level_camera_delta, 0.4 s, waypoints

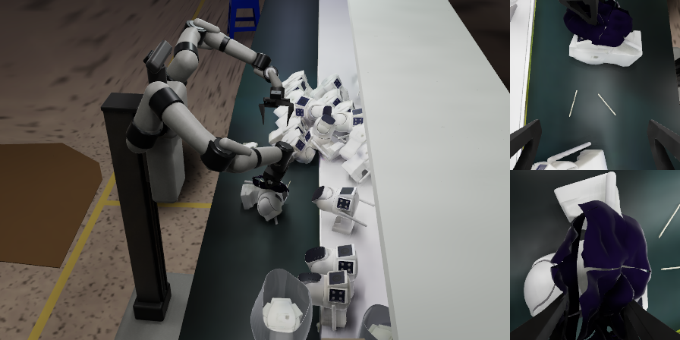R 58 1135 1581, -26 93 26, 41 -13 90, 42. L 80 1002 1794, -6 80 -60, -99 0 10, 89. Camera 1278, 0 56 83, 100 0 0

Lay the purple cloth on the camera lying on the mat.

R500500499500499499539 L499500500500500500500
